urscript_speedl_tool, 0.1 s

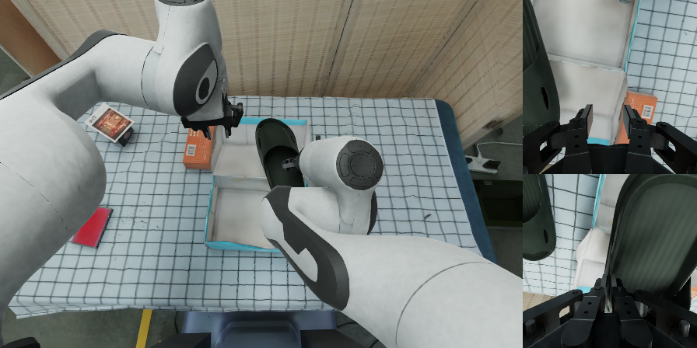R 96 653 302, -12 89 44, -97 -2 -23, 3. L -109 589 348, 0 100 -7, -99 -1 -10, 36. Camera 861, -1 93 38, 100 1 0

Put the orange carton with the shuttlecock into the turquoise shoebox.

speedl(in_tool([0.022, -0.142, -0.016, 0.08, -0.01, 0.07]), a=5) # right
rq_move(254) # right
speedl(in_tool([-0.098, 0.064, 0.073, 0.04, -0.35, 0.22]), a=5) # left
rq_move(147) # left
